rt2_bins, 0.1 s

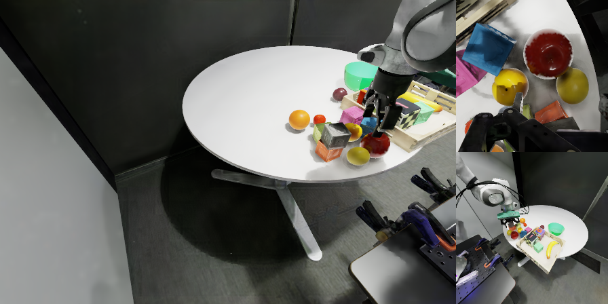R 425 -2 108, -3 2 -100, -82 58 4, 88. Camera 151 536 529, 65 -25 -71, -43 -90 -8

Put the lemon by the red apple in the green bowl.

0 126 131 127 127 127 132 0
